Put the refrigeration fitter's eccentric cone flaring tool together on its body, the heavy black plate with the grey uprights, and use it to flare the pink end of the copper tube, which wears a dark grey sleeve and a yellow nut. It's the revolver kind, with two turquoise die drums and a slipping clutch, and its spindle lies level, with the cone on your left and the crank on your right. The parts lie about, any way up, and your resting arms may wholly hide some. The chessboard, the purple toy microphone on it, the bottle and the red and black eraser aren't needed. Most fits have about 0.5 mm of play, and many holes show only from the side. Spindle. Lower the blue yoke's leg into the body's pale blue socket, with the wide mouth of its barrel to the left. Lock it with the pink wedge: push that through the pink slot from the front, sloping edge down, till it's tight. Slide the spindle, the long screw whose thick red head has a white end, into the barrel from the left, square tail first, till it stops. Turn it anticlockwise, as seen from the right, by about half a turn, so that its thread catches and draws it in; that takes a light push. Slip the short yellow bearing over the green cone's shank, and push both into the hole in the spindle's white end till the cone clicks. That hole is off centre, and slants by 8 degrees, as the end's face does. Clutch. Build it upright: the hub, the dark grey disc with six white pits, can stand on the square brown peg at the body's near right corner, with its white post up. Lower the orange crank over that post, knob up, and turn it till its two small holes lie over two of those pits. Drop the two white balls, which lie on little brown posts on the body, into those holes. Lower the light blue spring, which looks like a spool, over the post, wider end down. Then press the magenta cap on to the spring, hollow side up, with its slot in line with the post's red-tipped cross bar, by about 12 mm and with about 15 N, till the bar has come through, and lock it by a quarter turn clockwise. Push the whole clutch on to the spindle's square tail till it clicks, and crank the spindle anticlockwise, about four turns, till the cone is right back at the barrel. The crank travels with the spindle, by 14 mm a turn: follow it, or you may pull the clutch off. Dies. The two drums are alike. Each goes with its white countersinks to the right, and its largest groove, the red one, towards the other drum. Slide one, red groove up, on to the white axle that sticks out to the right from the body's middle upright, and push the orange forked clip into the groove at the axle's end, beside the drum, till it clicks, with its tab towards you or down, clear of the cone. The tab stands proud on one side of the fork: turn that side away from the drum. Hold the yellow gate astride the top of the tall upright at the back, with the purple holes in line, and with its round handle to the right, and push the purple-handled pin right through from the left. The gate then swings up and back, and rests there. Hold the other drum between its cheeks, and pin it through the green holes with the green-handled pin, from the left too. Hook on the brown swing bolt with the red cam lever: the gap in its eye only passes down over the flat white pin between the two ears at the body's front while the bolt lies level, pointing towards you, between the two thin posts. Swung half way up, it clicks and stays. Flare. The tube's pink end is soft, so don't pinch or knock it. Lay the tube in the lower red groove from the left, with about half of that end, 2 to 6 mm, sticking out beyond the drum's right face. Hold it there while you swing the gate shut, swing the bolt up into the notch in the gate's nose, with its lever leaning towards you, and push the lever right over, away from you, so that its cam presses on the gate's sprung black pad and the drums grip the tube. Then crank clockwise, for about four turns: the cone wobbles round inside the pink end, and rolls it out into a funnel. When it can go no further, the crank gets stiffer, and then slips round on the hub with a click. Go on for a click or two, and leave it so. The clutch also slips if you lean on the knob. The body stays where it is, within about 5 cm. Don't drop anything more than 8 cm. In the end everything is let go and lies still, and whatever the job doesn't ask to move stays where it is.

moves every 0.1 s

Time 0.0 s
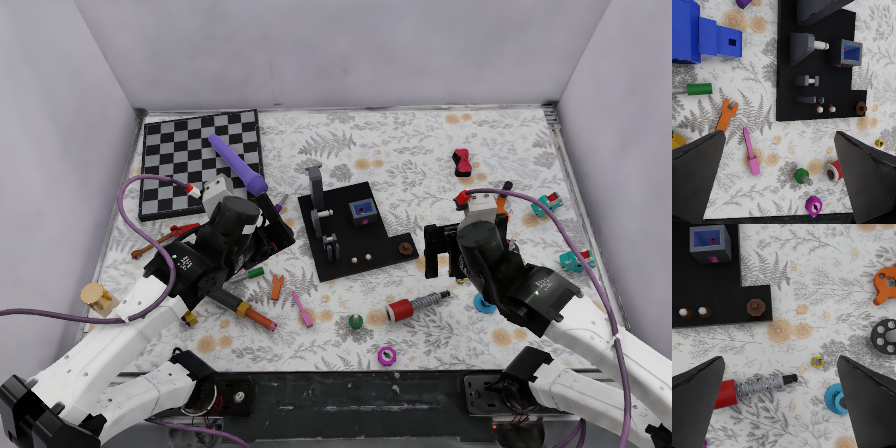C559 R547696353484553583598502518092 L462692354512566574586455525092

R509496504503495502500 L494498503504504501500
R518492509507490503500 L487496505508508502500
R533485516513481505500 L477491510516517504500
R537473521519471508500 L471482515524524505500
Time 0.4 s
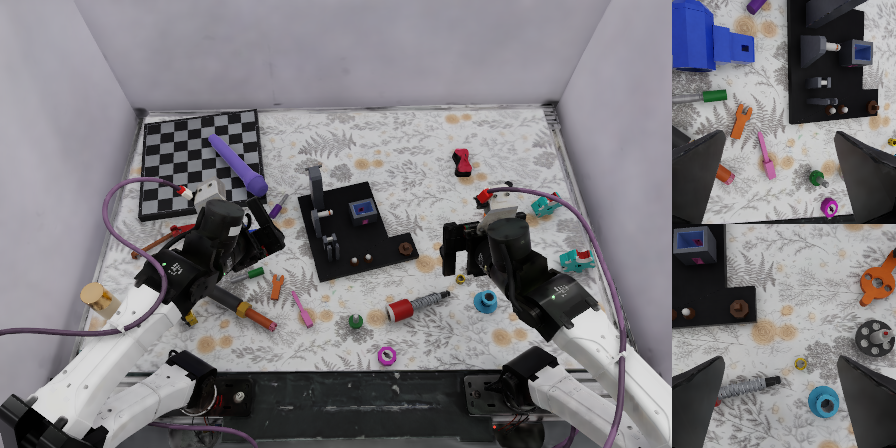C559 R558696355481550585598505519092 L456694355514563576588457519092

R536466525524461509500 L471475518530531506500
R529463525527452508500 L474472519533537508500
R523464523529444508500 L479471519535542510500
R531461524532442510500 L482471518536545512500
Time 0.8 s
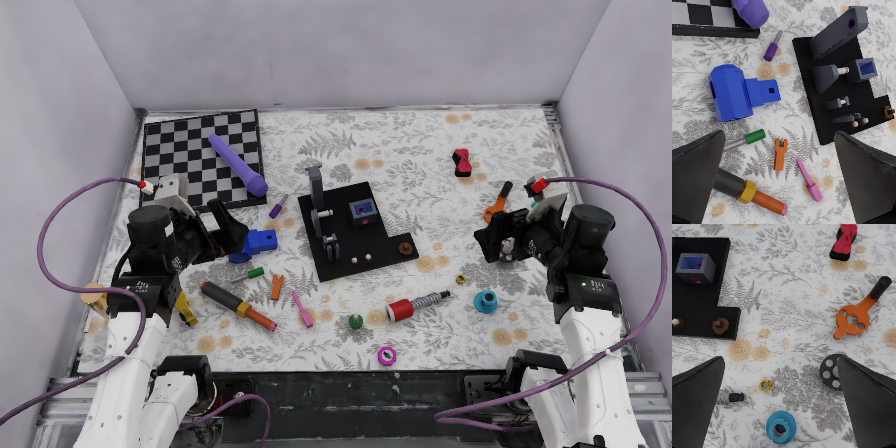C559 R572693363461539583592511538092 L439691360526546585592461493092

R534455521534447510500 L485470517538548512500
R532446519537451510500 L486469515539549512500
R518447511535461507500 L485470513539548512500
R500458500528472505500 L484469510540547512500
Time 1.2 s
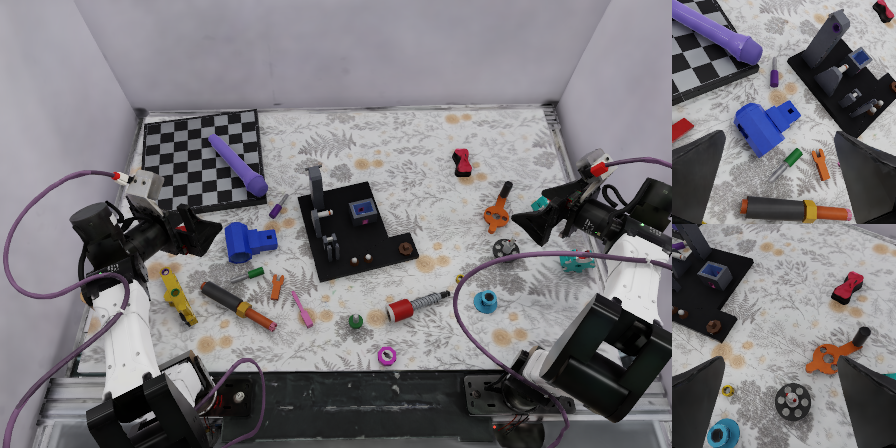C559 R586688371433521571574509567092 L428691366552529581585472455092

R483470488520482504500 L488463508538541511500
R482474489514488503500 L491458506537535510500
R488479493510492502500 L501468499527525506500
R491482495507494502500 L508479494517516501500
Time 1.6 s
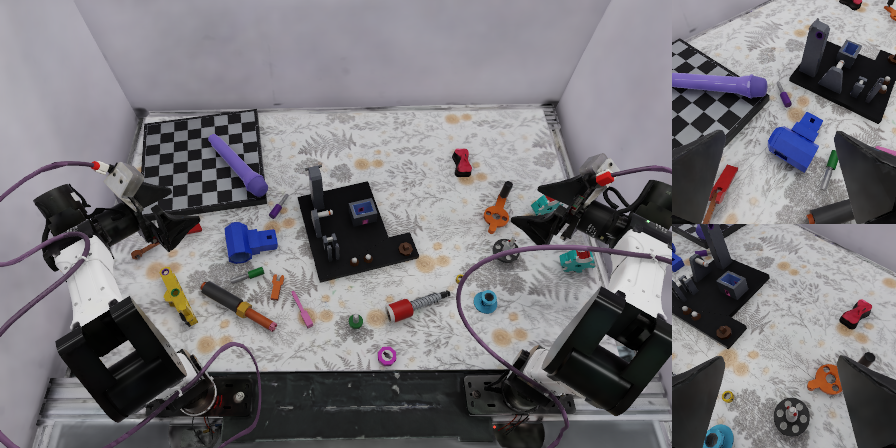C559 R583685369426513566567503574092 L422684371571516569570496429092

R493483496506495502500 L512486490510510498500
R494485497505496502500 L510485492507507497500
R496489498503497502500 L507485495506505497500
R497495499 L505485497505504497500
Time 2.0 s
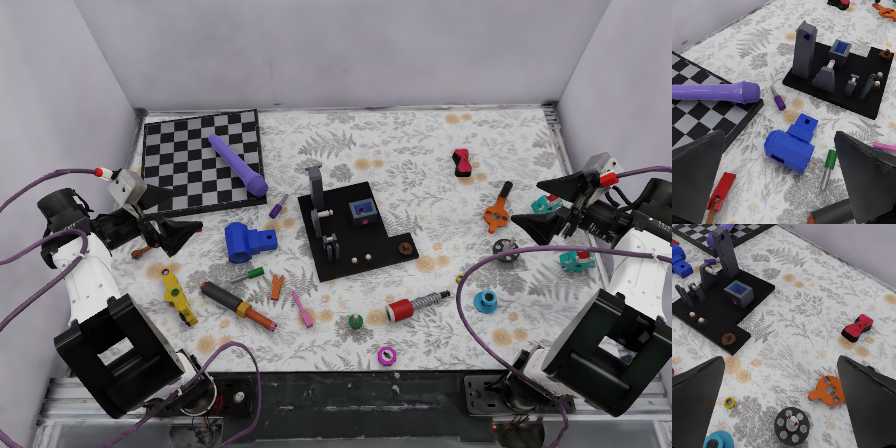C559 R582681369424509564564500576092 L424684369574513566566500425092

R499498500 L503487499504503497500
L502490499503502497500
R501502501 L501494499
R501502501
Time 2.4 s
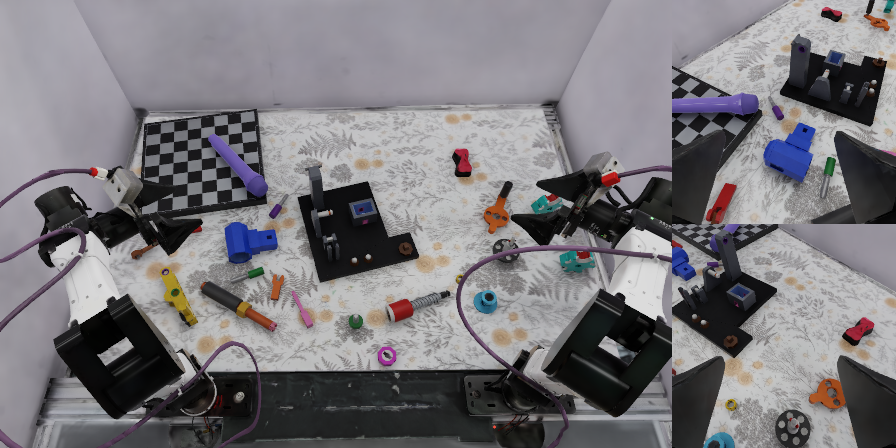C559 R581680368423508564564500577092 L425680368576509564564501423092

R501502501
R501502501
R501502501
R501502501
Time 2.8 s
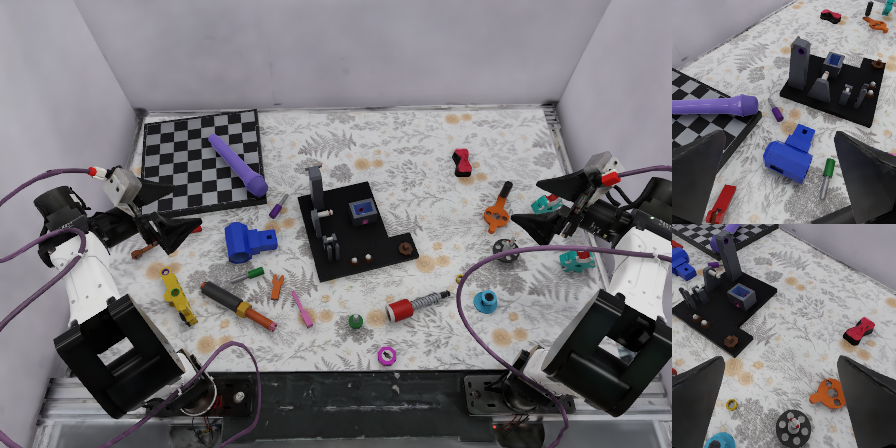C559 R581680368423508564564501577092 L425680368576508564564501423092

R501503501
R501502501 L500502500
R501502501 L500502500
L500502499
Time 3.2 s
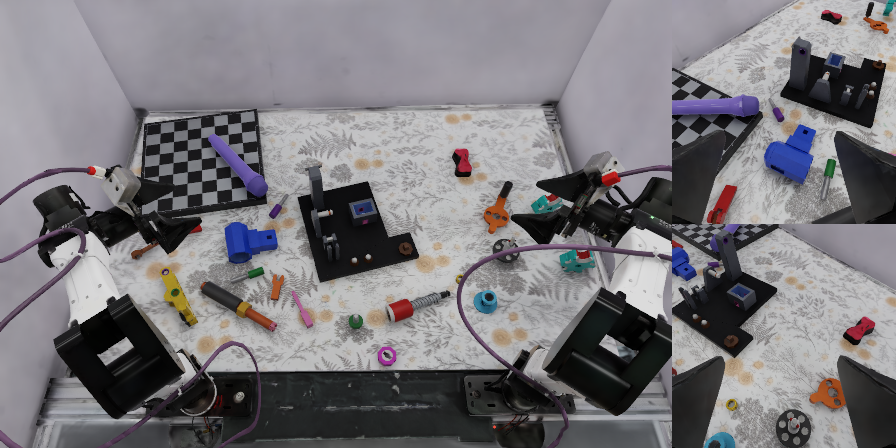C559 R582680368423508564564501577092 L425680369576508564564501424092

L500503499
L501503499
R489502494500499498500 L501503499
R479504487499497497500 L501503499
R459509477499493495495
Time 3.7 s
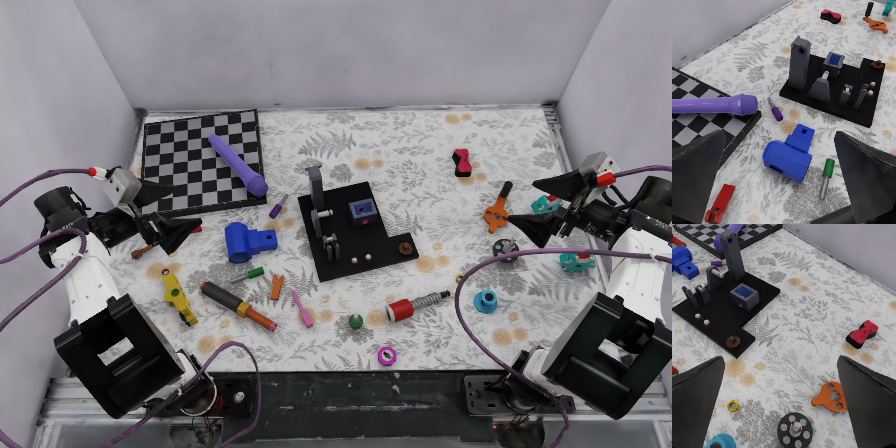C559 R578680367422509561562498579091 L425680368576508564564500424092

R444514470497491494495
R434522468495490493493
R433522472495491493500
R436523480495492492494
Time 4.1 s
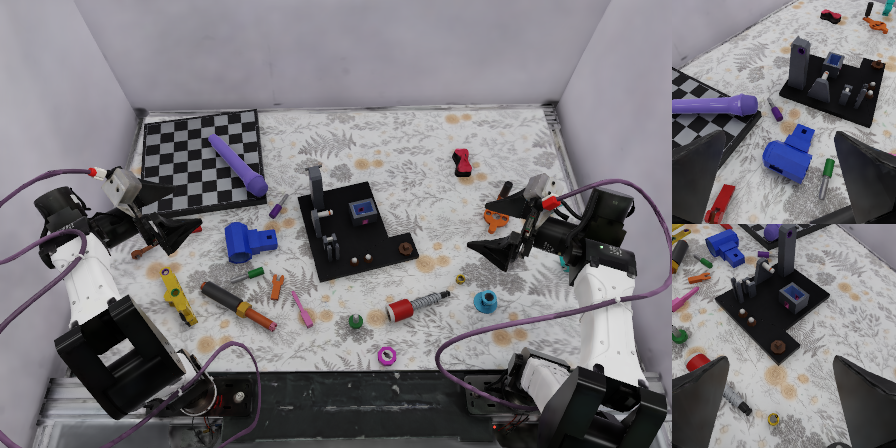C559 R558683357414514548548495588085 L425680368576508564564500424092

R438524487495494492500
R439525494495495492493
R439525498496497492495
R439527505497498492493
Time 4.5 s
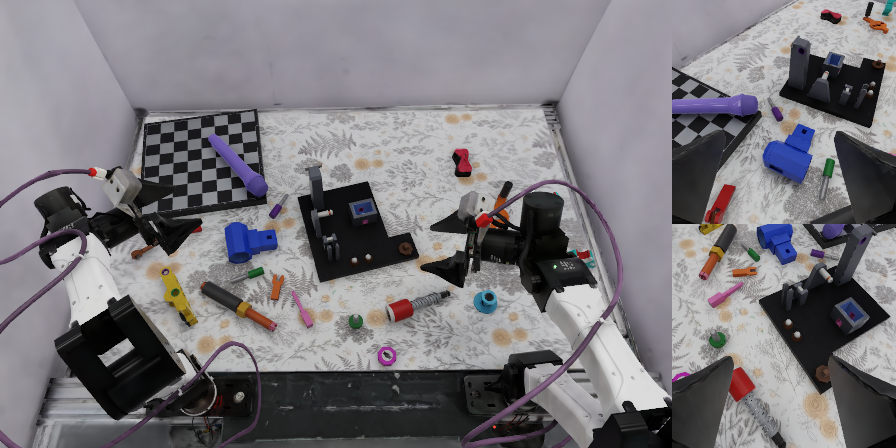C559 R532689347407524528527494596077 L425680368576508564564500424092

R438528510498499492495
R437529517499499491493
R436526521501498492495
R435517528504497493493
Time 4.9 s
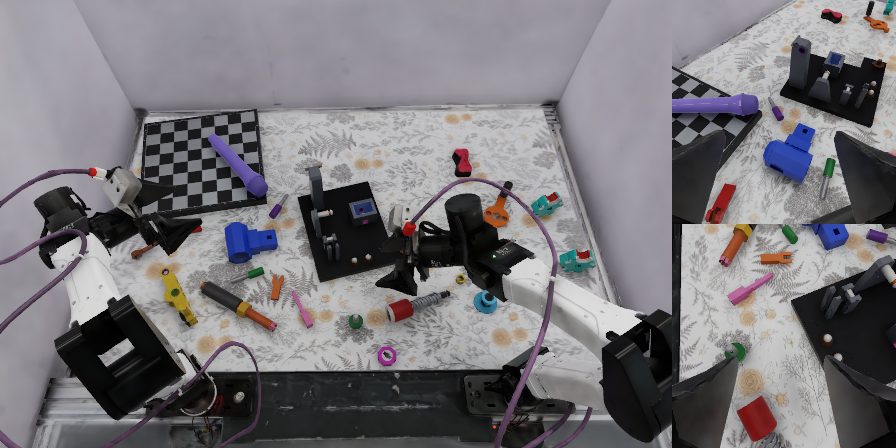C559 R511704346409539512513502599069 L425680368576508564565500424092

R433508533507495496500
R431506536508494497500
R432511536507492497500
R434516537506490496500
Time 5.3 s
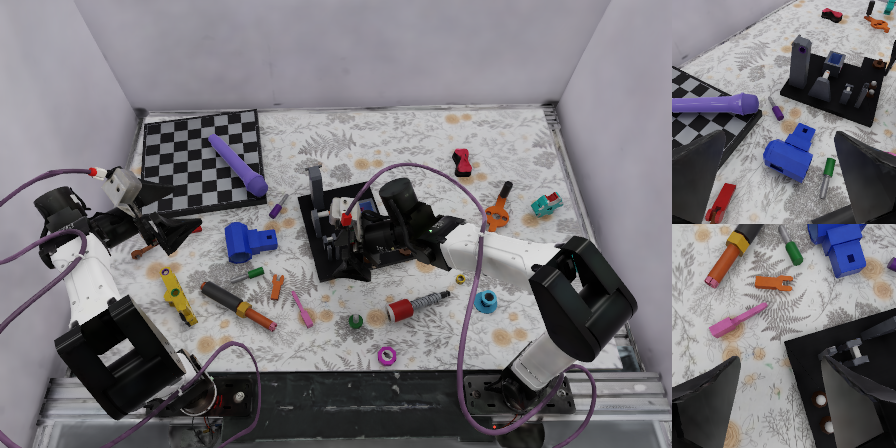C559 R489710354411546501502501600066 L425681368576509565565500424092

R436518537506489496500
R439521538504488495500
R442524535503487493500
R446526535501486493500
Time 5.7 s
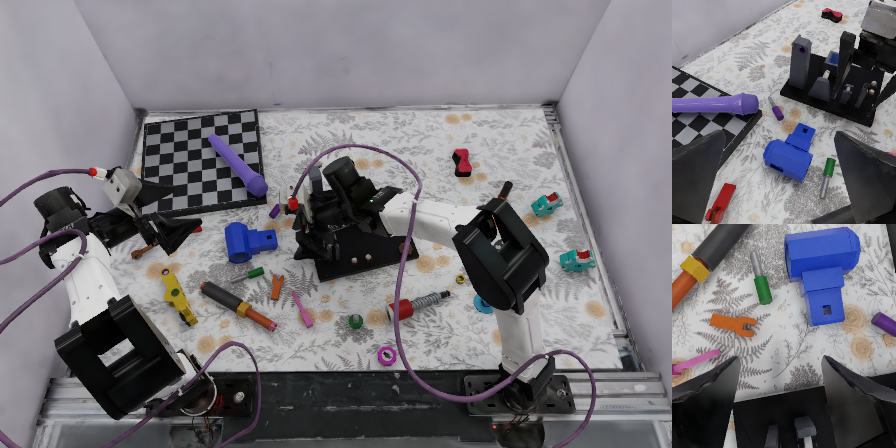C559 R467717368414551493490498599066 L425681368576509565565500424092

R450528533500486492500
R465526528498488493500
R478523522497490493500
R494515508497493494500
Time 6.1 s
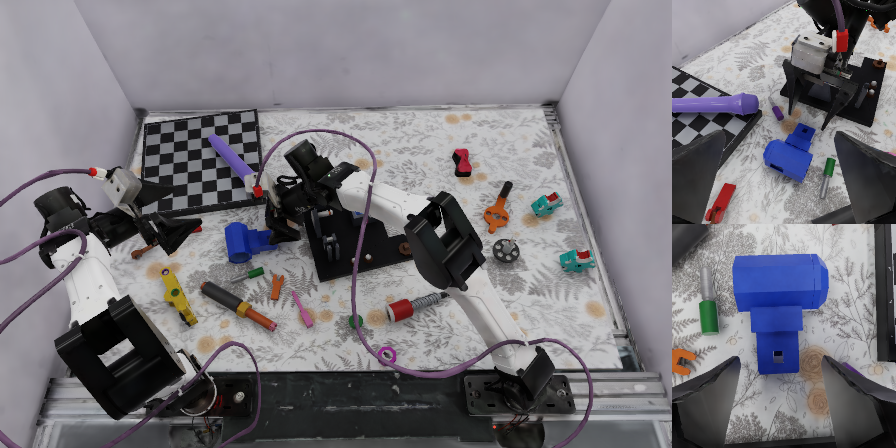C559 R454724379418555485480497598066 L425681368576509565565500424092

R502507500497496496500
R507502496497498498500
R505498498
R502496500
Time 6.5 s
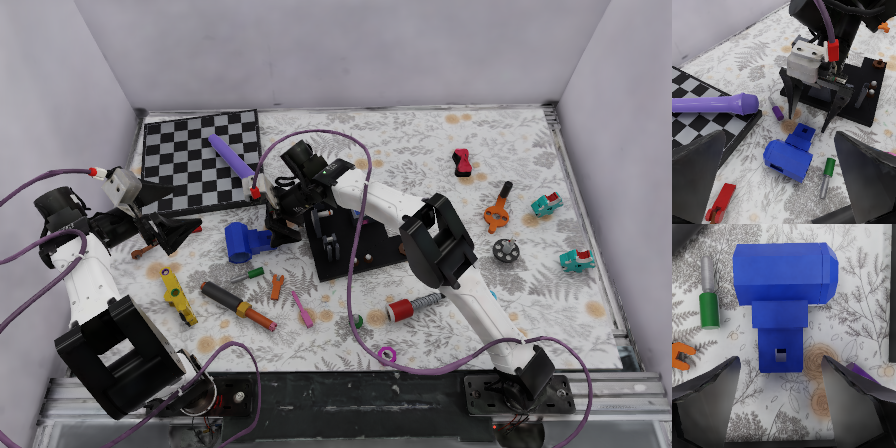C559 R454727378421558481477501597066 L425681368576509565565500424092

R501495501
R500495501
R500496501
R500496501
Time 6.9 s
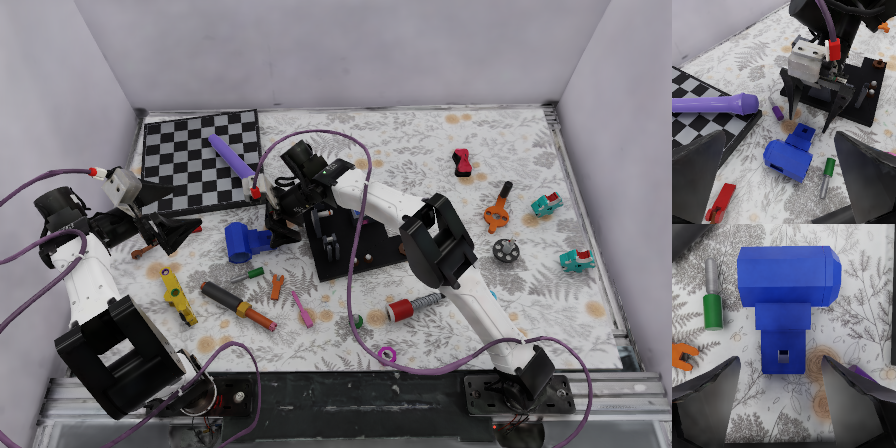C559 R454727378421557480476501597066 L425681368576509565565500424092

R500496501
R500497501
R500497501
R500497501
R500497501
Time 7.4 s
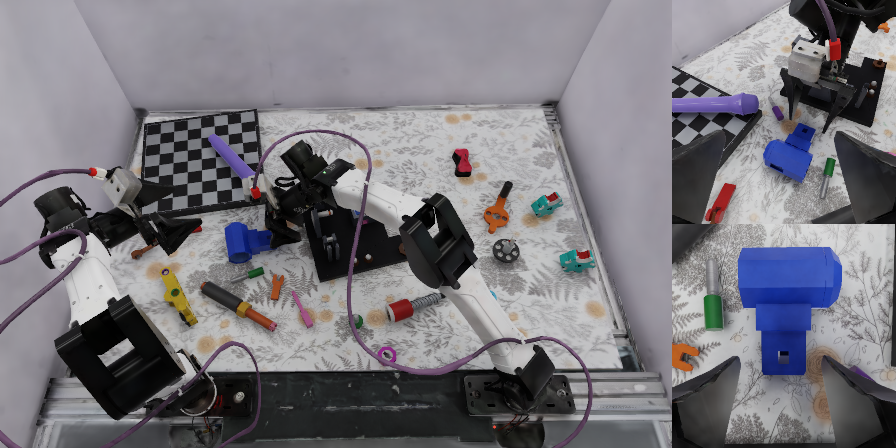C559 R454727378421557480476501597066 L425681368576509565565500424092

R500497501
R500496501
R500496501
R496504500
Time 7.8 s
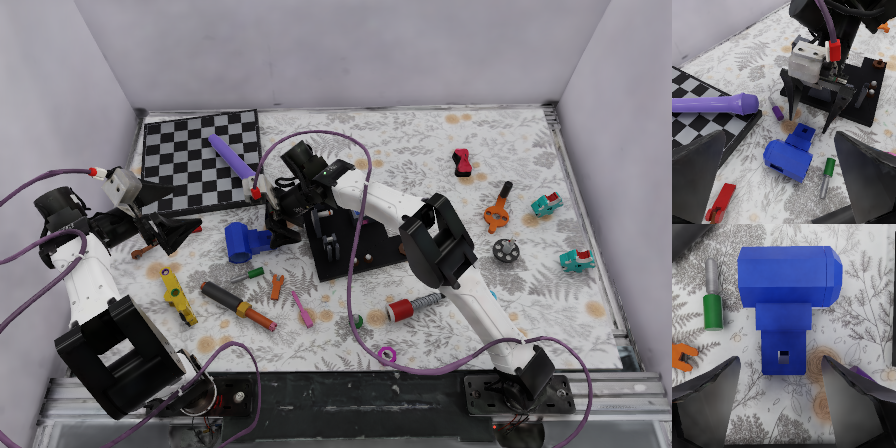C559 R454727378421557480476501597066 L425681368576509565565500424092

R492510499502500501500
R491511499
R491516498
R491518499
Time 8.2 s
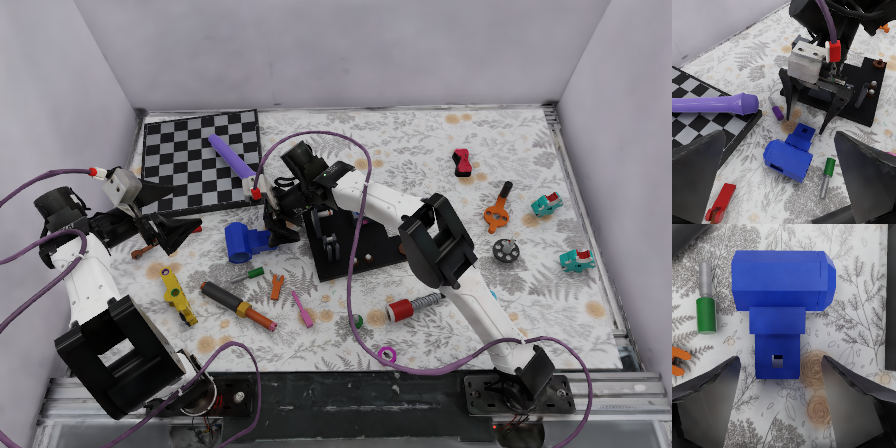C559 R453727379419556481476499597066 L425681368576509565565500424092

R491522497
R492526496498501497500
R492529495497501496500
R493533494497501496500
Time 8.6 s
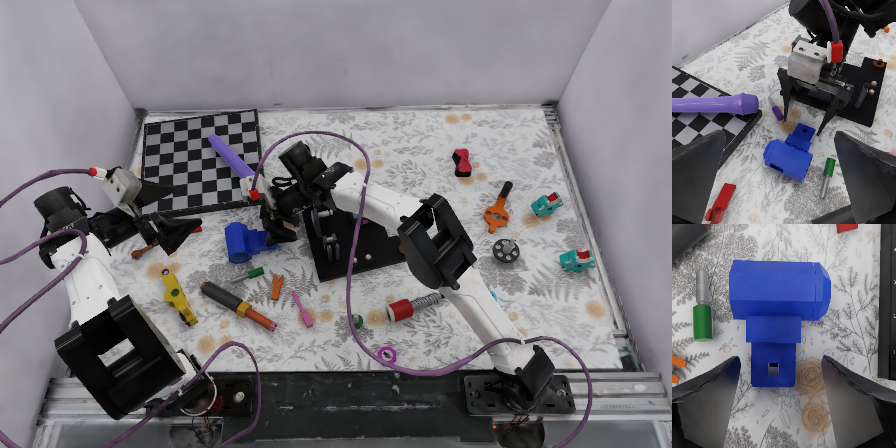C559 R451726379418554482475495597066 L425681368576509565565500424092

R493535495497502495500
R492533496497502496500
R494531496497502496500
R496530497497502495500
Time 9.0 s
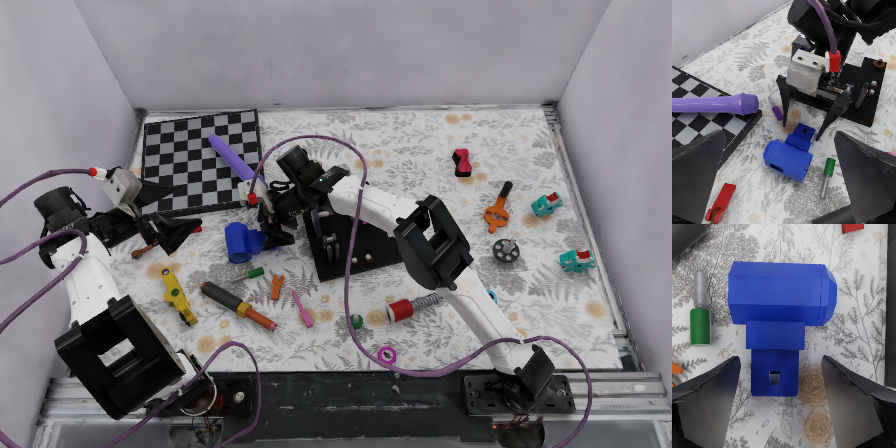C559 R449729378418554481475495597066 L425681368576509565565500424092

R497528498497503495500
R498527498497503495500
R498527498497503495500
R498527497497502495500
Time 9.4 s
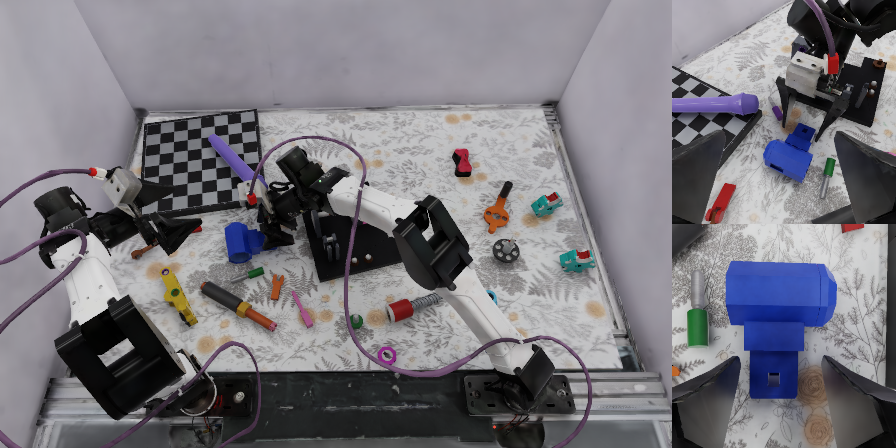C559 R449731378418554481475496597066 L425681368576509565565500424092

R499525497497502495500
R499516498498502496500
R499502501
R499495502
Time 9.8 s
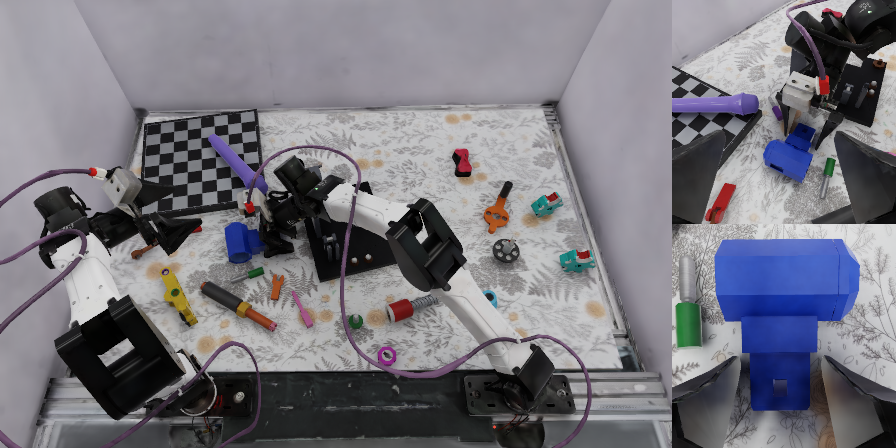C559 R449737377420557481477500597066 L425681368576509565565500424092

R500495502
R500496501
R501498500
hold
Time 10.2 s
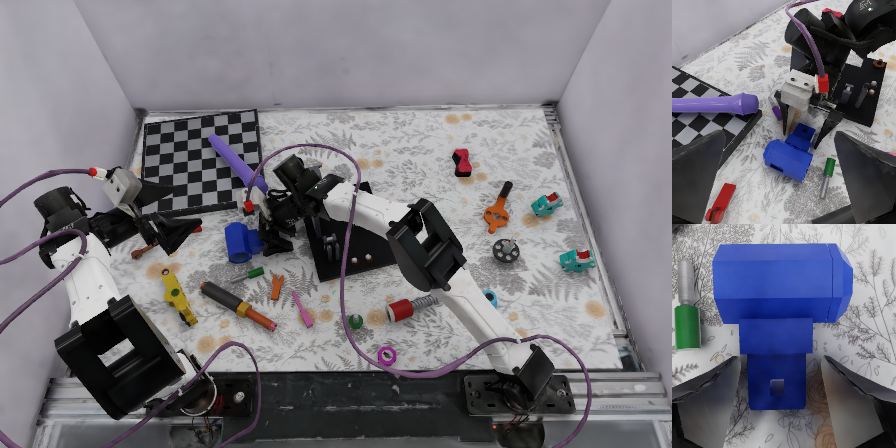C559 R449736378420557482477499597066 L425681368576509565565500424092

hold
hold
hold
R500498500500499501460
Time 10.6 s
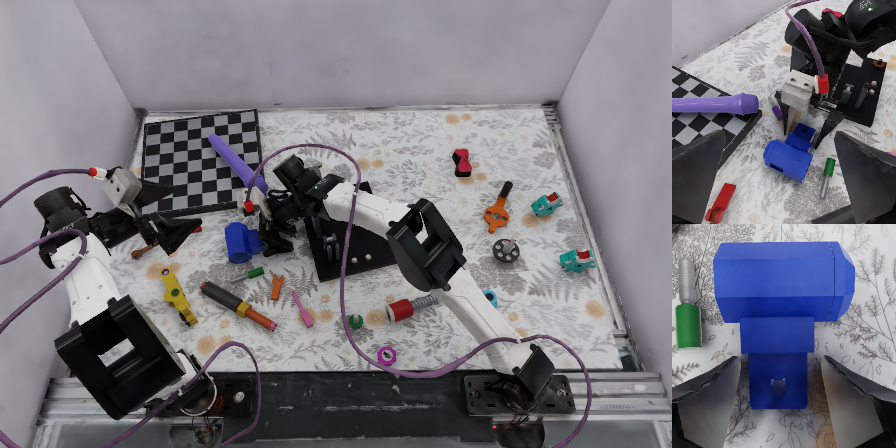C559 R449736377420558482477500597060 L425681368576509565565500424092

R500498500500499501460
R500498500500499501471
R500498501500499501487
R500498501500499501487
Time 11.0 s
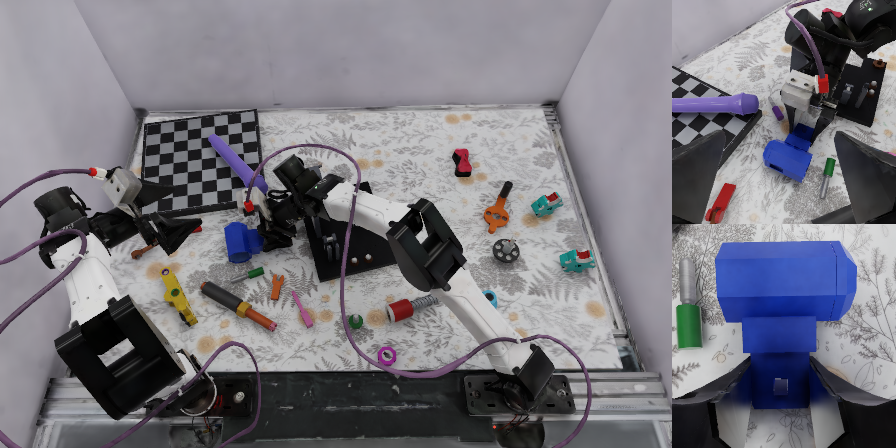C559 R449736377420558481477500597040 L425681368576509565565500424092

R499498500500499501487
R499491499
R499483499
R499470500
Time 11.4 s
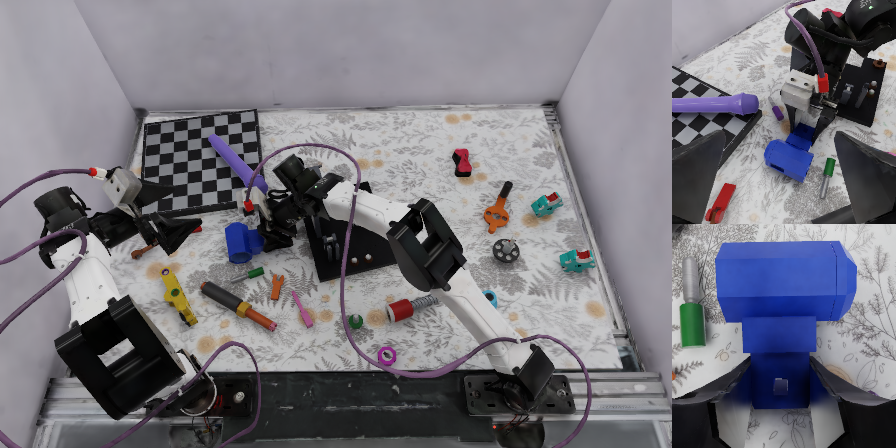C559 R450736377421559481477501597040 L425681368576509565565500424092

R498458500
R497451501502499503490
R497450501502499503490
R499461499502499503490
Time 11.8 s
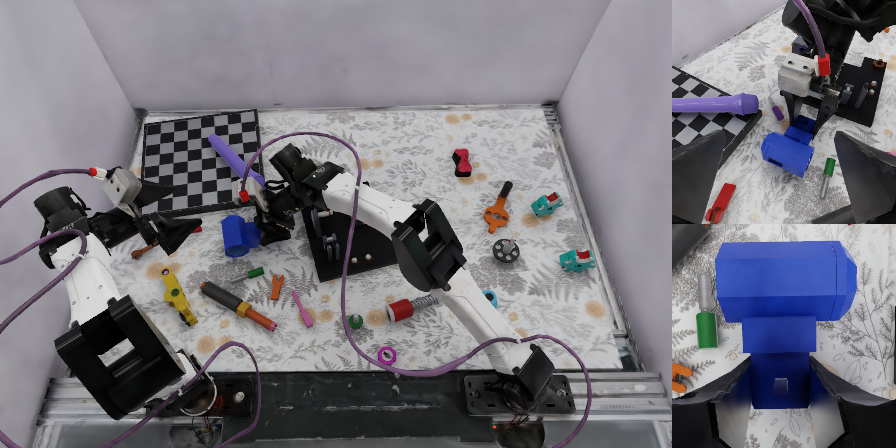C559 R449727377421559481477502597040 L425681368576509565565500424092

R499470499502499503490
R500480498502499503490
R500480499502499503490
R499479500503499504490
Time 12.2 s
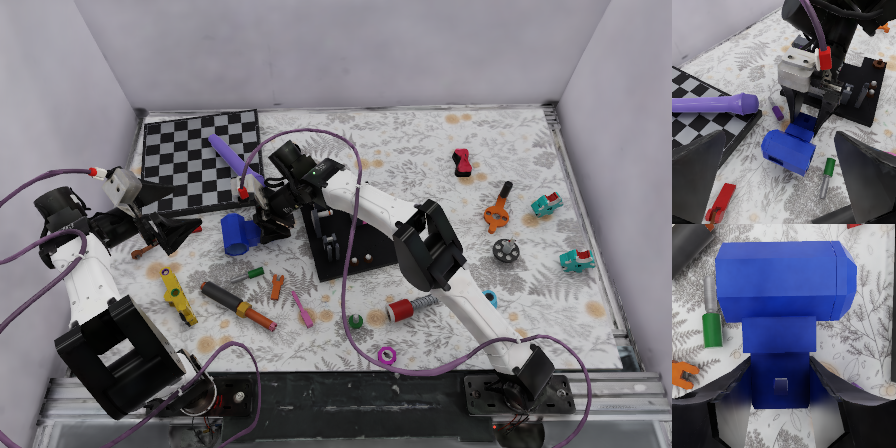C559 R449726377422559480477503597040 L425681368576509565565500424092

R498479500503499504490
R498479500503499504490
R498480500503499504490
R498482500502499504490
R498488500502499503490
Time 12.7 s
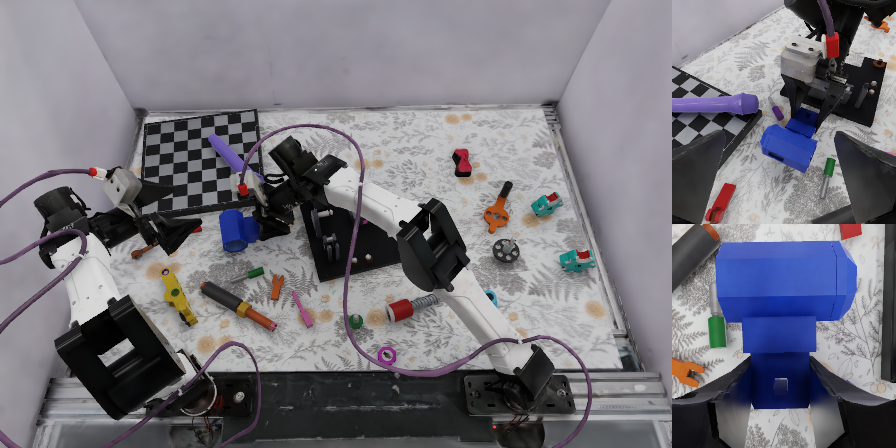C559 R449721377421558481477500597040 L425681368576509565565500424092

R498496500
R499504500
R500507500
R500506500
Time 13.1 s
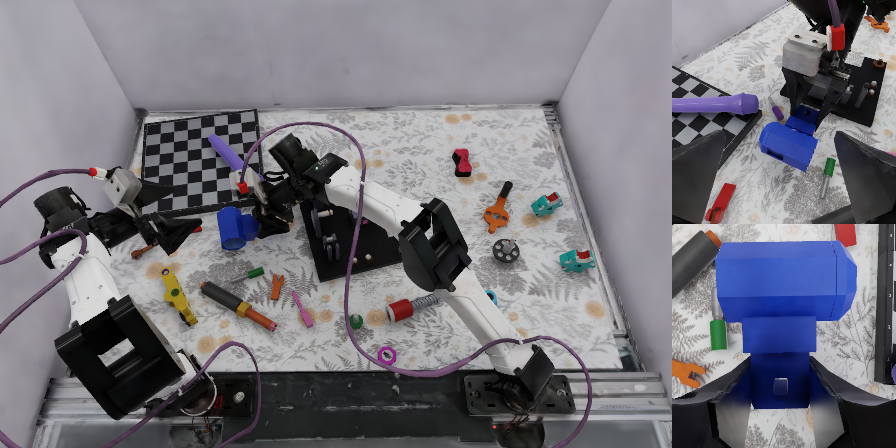C559 R449720377420557481476499597040 L425681368576509565565500424092

R499506500
R500506500
R500506500
R500506500
R500505500
R500505500
R509497500495504499490 L504498501495501498500
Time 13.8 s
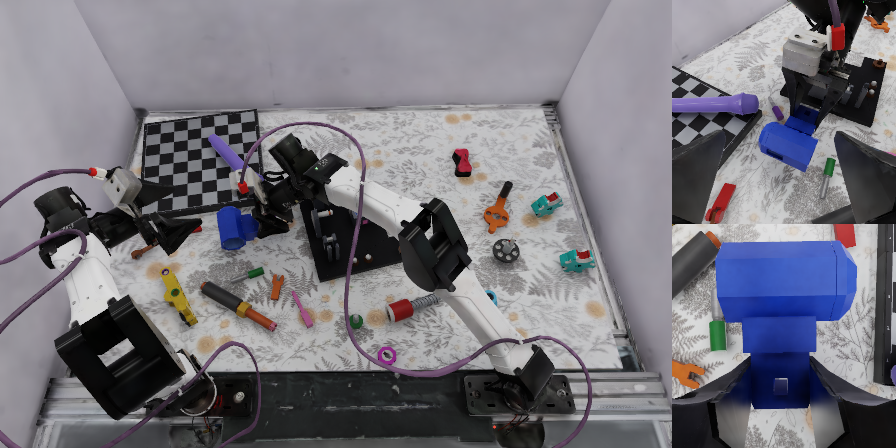C559 R449720377420556481476498597040 L425681368576509565565500424092

R517488498491507498490 L509497502491502495500
R532473494484513497490 L516495504481504490500
R543448494480519498490 L520492508474505487500
R552426496477524500490 L523490510468505485494
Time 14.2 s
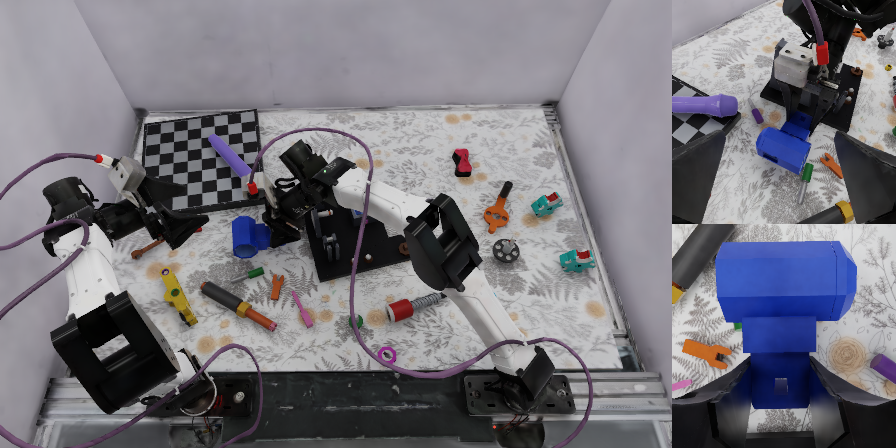C559 R458721373422560480487516598040 L430679369580511559560484422092

R554415497476527501490 L526492508463505484494
R556422493473528500490 L528493506460504484494
R558437487469528498490 L529493506458503484500
R561454482464528495490 L529494505457502486500
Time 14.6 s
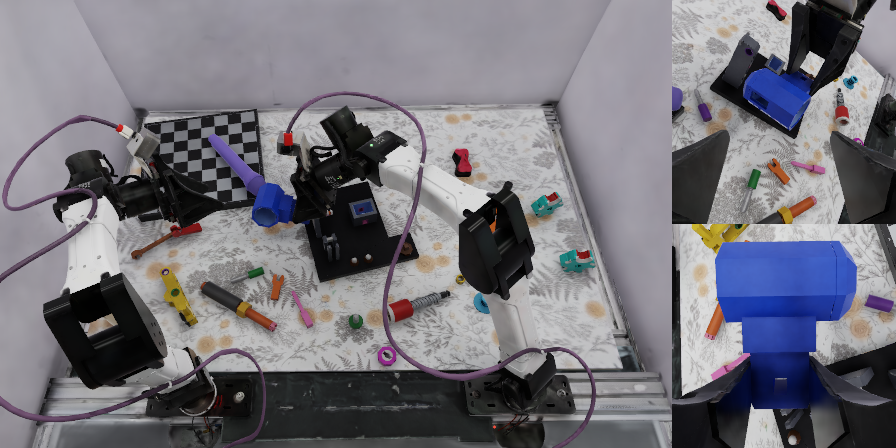C559 R474697373417554490511535593040 L439677371586517548549449430086

R563463481462529494490 L530494505456502487500
R563467481462529494490 L530494506456501489494
R562468481463529494490 L531495506456501490494
R552473481467524495490 L532496505455500492493
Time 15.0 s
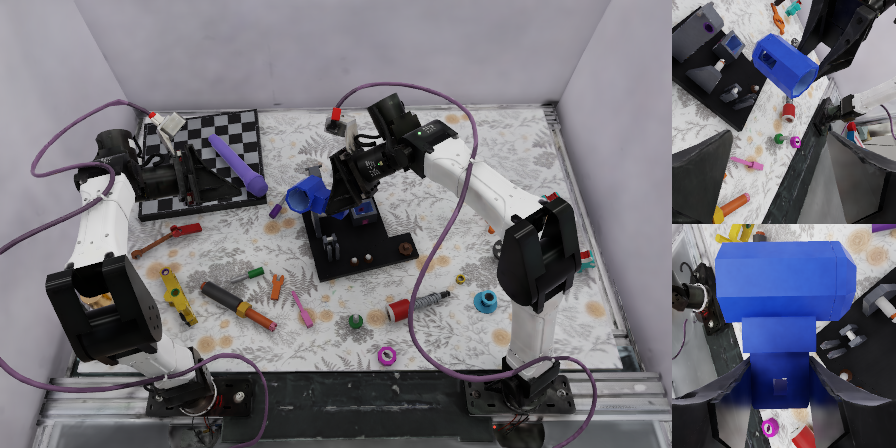C559 R492687370417555496536559572040 L450676373591524535539420455080

R542479482471520496490 L533496506456499494500
R526490485479513497490 L534497506456499496500
R514498487484508497490 L535499506456498497500
R507501490489504498490 L536500506455498498500
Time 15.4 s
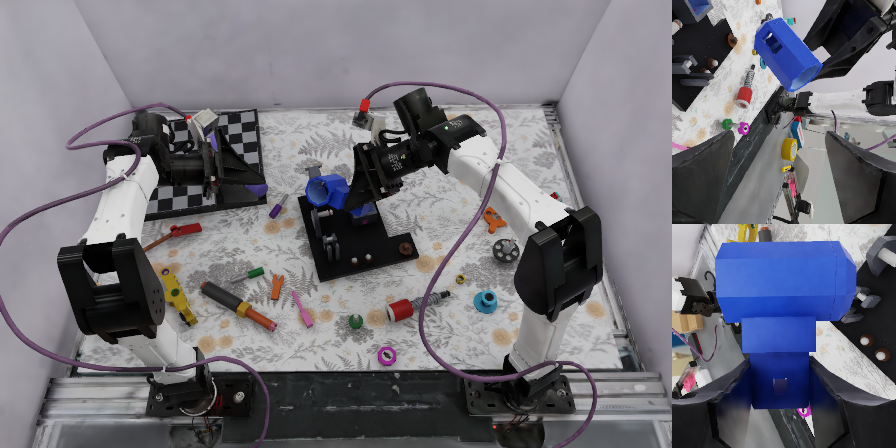C559 R500683368417556498545568558040 L461676373593531522533406490077

R505500492492503498490 L537503506455497500500
R504499493494502499490 L538504507456496502500
R504499493494502499490 L540506507456496504500
R504499494495502499490 L540507506458495505500
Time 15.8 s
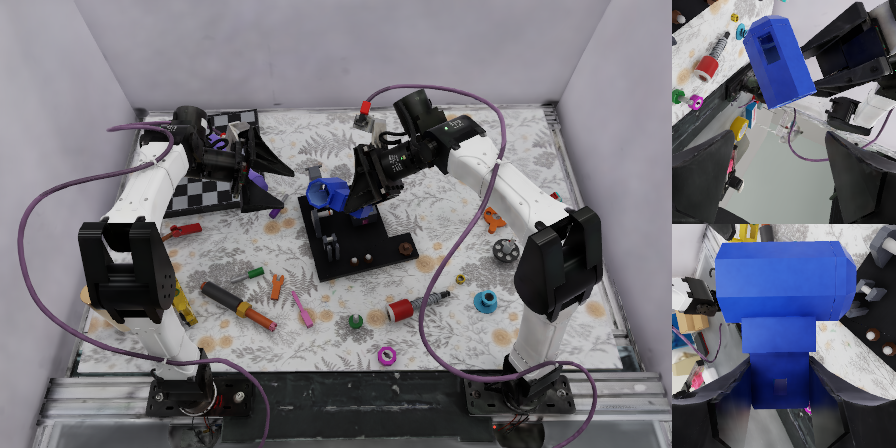C559 R500684367418557496546570554040 L474678374593537507534411529077

R503498496497501499490 L540509506459494507500
R502497498 L533510505465494507500
R502497500 L527508506471494507500
R501497501 L516505507482495505500
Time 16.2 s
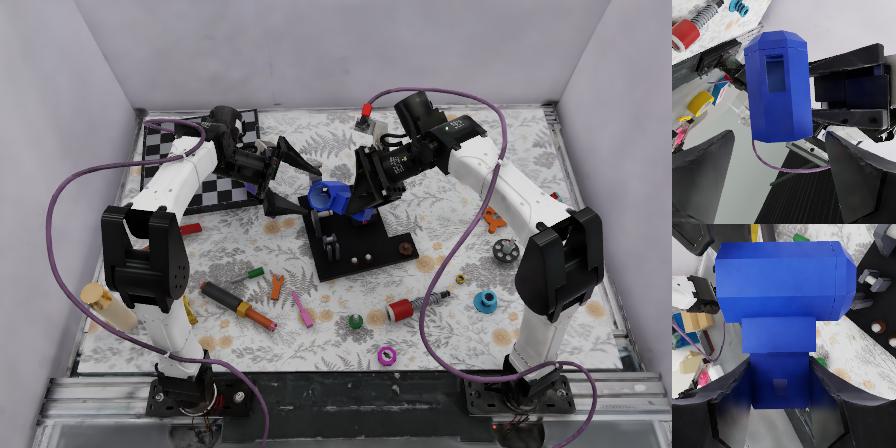C559 R501684366418558495548571551040 L484681373591542496537427558077

R500497502 L508502507490496504500
R499498502 L503500507496498503500
R499498501 L501499507
R499498501 L501499506
